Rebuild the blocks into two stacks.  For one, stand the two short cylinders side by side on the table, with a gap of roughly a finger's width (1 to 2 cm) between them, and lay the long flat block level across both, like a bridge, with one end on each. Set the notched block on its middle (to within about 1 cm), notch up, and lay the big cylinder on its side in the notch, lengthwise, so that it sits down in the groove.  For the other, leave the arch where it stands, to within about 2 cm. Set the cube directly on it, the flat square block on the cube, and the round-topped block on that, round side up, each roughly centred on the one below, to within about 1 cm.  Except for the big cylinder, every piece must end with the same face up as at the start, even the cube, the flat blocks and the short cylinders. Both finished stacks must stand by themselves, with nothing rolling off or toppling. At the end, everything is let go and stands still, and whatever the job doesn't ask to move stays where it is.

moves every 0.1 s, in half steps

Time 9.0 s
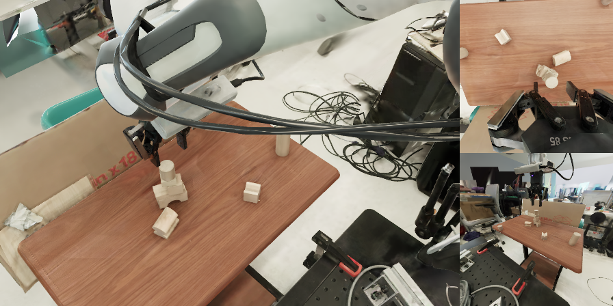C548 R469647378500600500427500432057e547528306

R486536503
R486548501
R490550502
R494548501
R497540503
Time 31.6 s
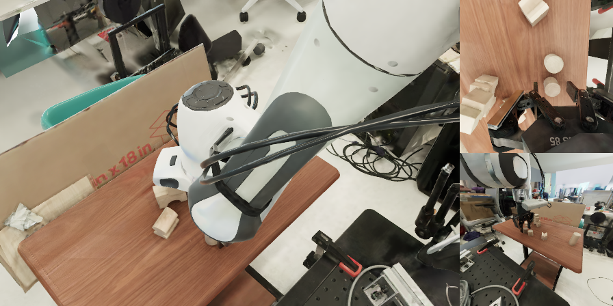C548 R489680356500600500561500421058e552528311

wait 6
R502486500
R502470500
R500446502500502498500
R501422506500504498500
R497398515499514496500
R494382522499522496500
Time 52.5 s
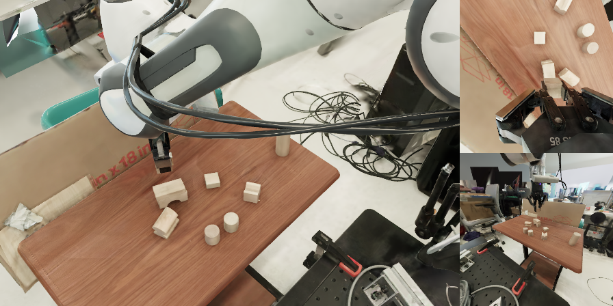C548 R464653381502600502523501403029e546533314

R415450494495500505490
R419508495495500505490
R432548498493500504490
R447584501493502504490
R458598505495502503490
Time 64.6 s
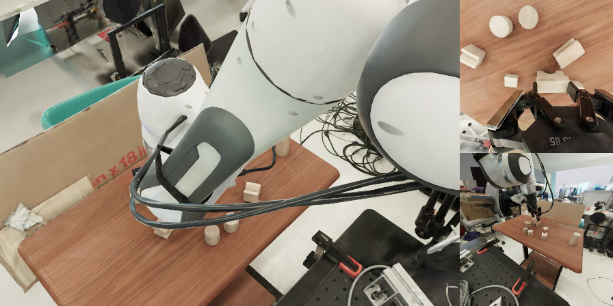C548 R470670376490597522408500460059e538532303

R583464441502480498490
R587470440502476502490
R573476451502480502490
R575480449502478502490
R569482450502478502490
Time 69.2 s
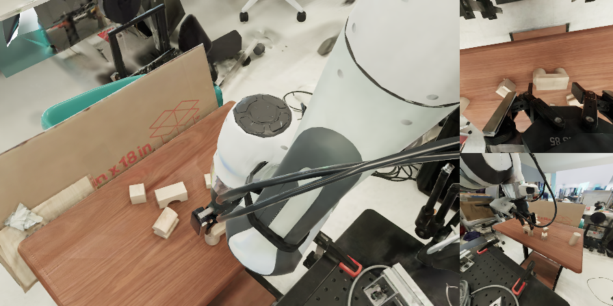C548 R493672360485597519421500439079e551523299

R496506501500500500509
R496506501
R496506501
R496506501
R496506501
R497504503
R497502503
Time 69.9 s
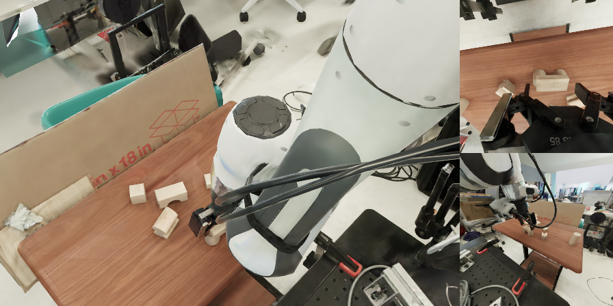C548 R493673360485597519421500439084e551523299

R497500503
R497486503500500500474
R498472500500500500474
R509458514498496498477
R524444525497490497487
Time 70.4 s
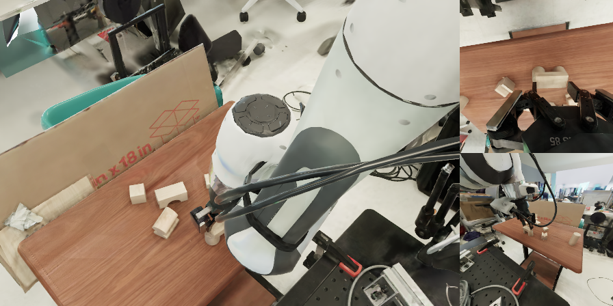C548 R492672361484597520421500439059e552523299

R539442539492478492500
R552446550489466488500
R552456552487456486500
R550466551484452485500
R545478546484450485500
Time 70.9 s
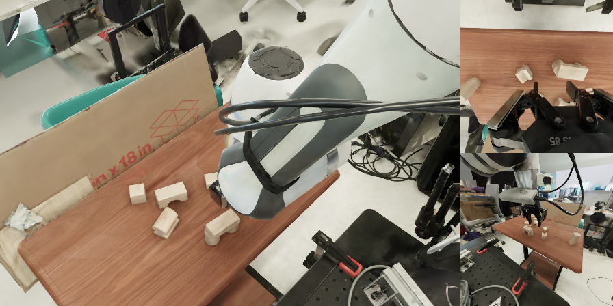C548 R500666371488598513435501424057e559521301

R540486542484448485500
R535500539486448485500
R531512538486452485500
R520516526489464488500
R515522523490468490500
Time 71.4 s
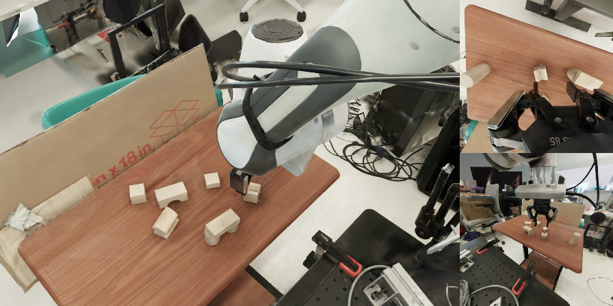C548 R506666378493600505456502410057e559523305

R514524519492472490500
R514524517492474490500
R516520515494476491500
R513516512494480493500
R512514510494482493500
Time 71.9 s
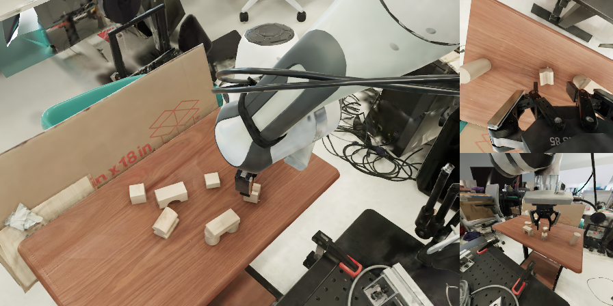C548 R507671380497600503466501406057e557525309

R512514508494484493500
R512514508494484493500
R511510506494486493500
R511504506495488495500
R511500504495492495500
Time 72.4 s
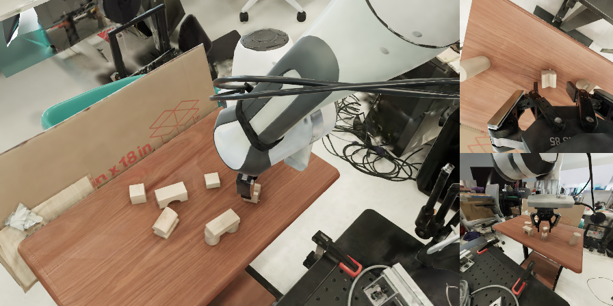C548 R507674381499600502471501404057e556527311

R511496504495492497500
R511494502495494497500
R511494502495494497500
R509494502495496497500
R504494501
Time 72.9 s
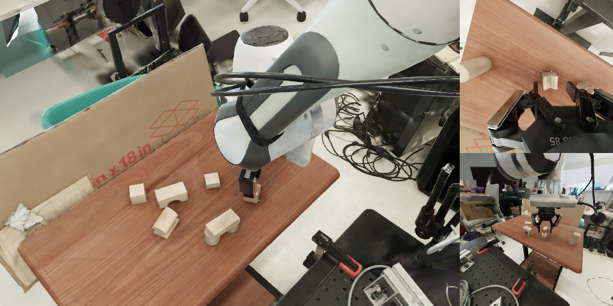C548 R509673382500600500473500404057e556527312

R502496500
hold
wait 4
R502512498
R502522498
R502534498
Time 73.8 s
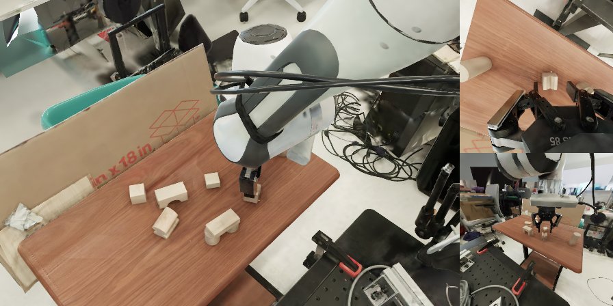C548 R509674381501600499474499403057e556528313

R500542500
R497544503
R493542508
R492532512505500503500
R490522512507500505500
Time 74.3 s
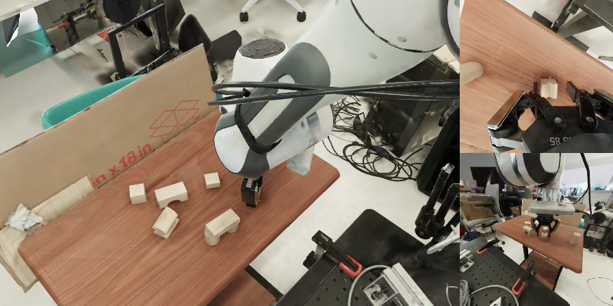C548 R510679380502600497474498403057e554530315

R491512514507500505500
R492508512507500505500
R494506510505500503500
R494506510
R495506507505500503460
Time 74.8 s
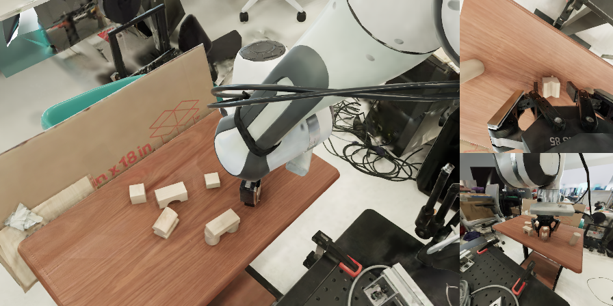C548 R509680381501600499474499403056e554530316

R497506505502500502460
R500504502500500500460
R502502500500500500460
R500500500500500500465
R500498500500500500470
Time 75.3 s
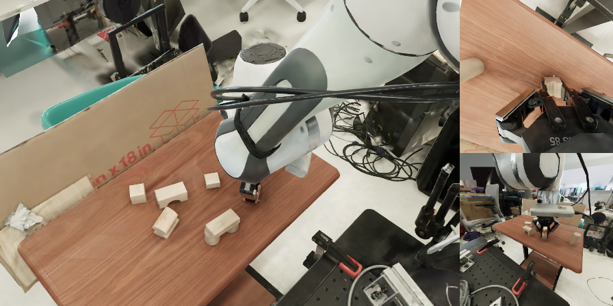C548 R509681382500600500474500403029e553531316

R500498500500500500470
R500498500500500500470
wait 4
R500484500
R500472500
R499448496500504500490
R498428490500508500490
R490416472498522498490
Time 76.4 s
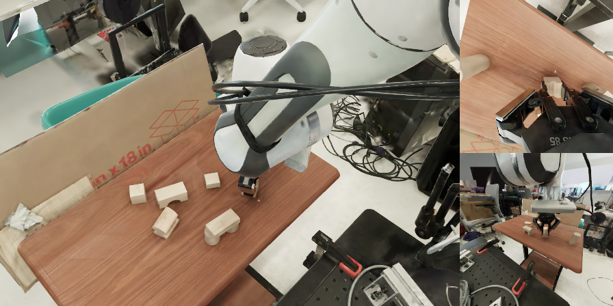C548 R507676383499600502473501404029e554529314

R486412454496534499490
R477422433495544497490
R475436422495550497490
R473452416495552497490
R475464415495554497490
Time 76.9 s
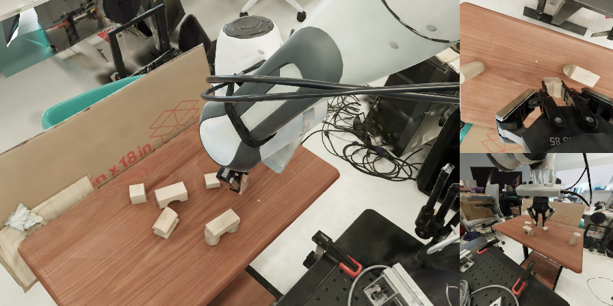C548 R500666376499600502450501413029e557524306

R478476419495554497490
R481482420495552497490
R491486439497538497490
R494492446497534497490
R496494452497530497490
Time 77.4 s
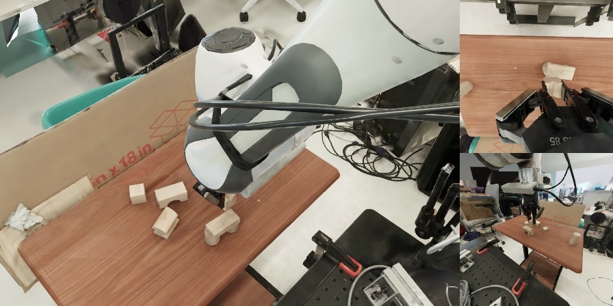C548 R495665366499600501431500428029e556522301

R496498454497528497490
R500496463498520498490
R503500469500516498490
R505504476500514498490
R503508477500514498490
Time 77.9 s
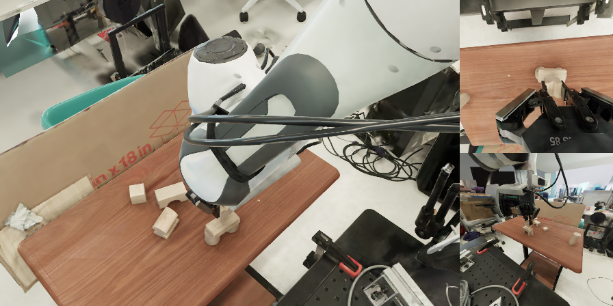C548 R493666361500600500424500434029e555522301

R502510479500514500490
R502514483502510500490
R503518487502508500490
R504518489500506500490
R503516493
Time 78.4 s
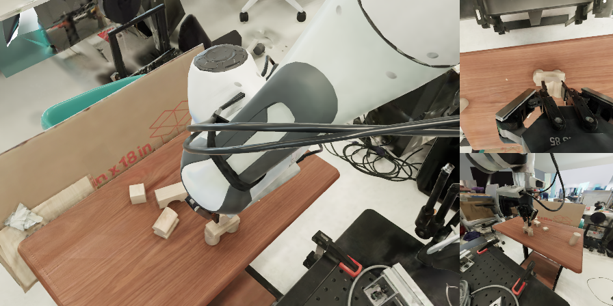C548 R493668360499600500423499437029e555522301

R503510493
R503506493
R503504495
R501504496
R501504494
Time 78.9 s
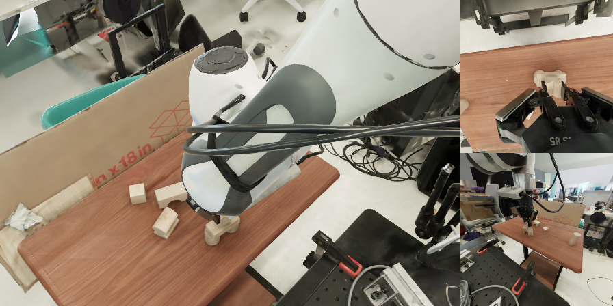C548 R493668360500600500422500437029e554523301

R501504494
R499502494
hold
hold
hold
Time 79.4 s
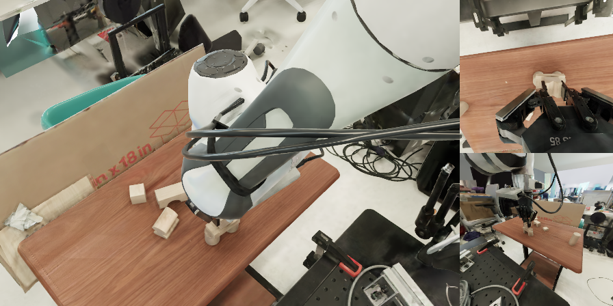C548 R493669359500600500421500438029e554523301

hold
R500500500500500500528
R500500500500500500528
R500500500500500500528
R500500500500500500521
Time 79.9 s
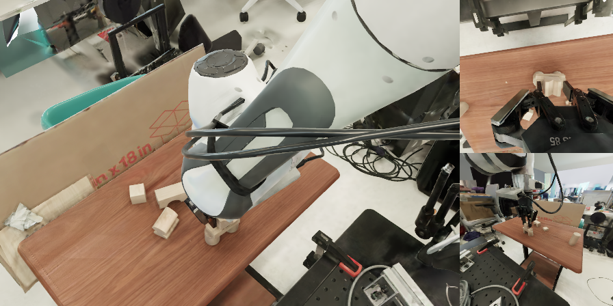C548 R493669359500600500421500438050e554523301

R500500500500500500512
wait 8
R500484500
R500470500
R506446509502498502500
R514424515503496503500
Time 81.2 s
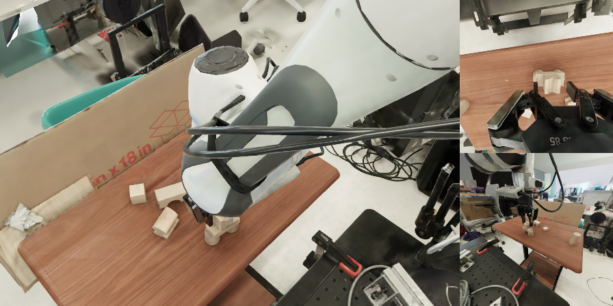C548 R493667360499600501421500439057e555522300

R532420534506490507500
R551424548506484511500
R556442543506482509500
R566460549507480513500
R565474555510476516500
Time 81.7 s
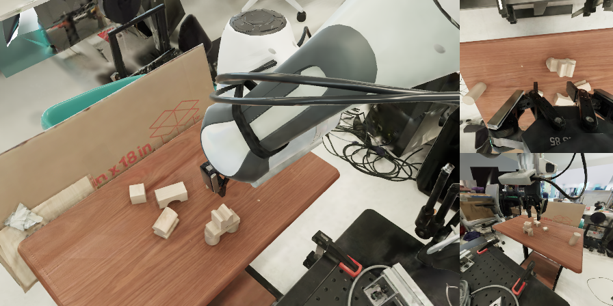C548 R499657370491599506425497434057e562519296

R557484553510476516500
R560490561512474518500
R559494565513472522500
R551494554511474520500
R552500558511474520500
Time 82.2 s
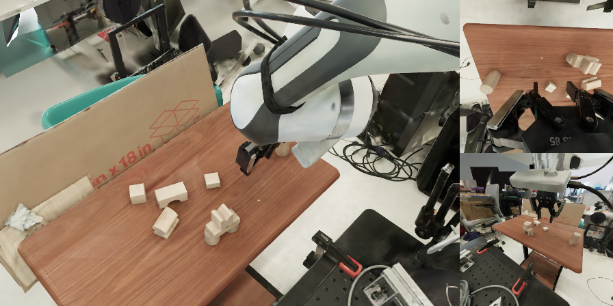C548 R510656382477597510434492425057e565518298

R549506563513472522500
R537508555510474518500
R537514566511472520500
R535516576511470522500
R523514567507472521500
